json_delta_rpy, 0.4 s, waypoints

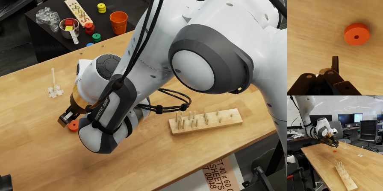R 590 301 64, 43 22 -87, -45 89 0, 56. Camera -156 437 1003, 59 -28 -76, -44 -90 0

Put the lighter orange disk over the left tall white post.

{"arm": {"position": {"x": 4.5, "y": 1.4, "z": -49.3}, "rotation": {"roll": 0.1, "pitch": -0.6, "yaw": -0.5}, "grip": 0.67}}
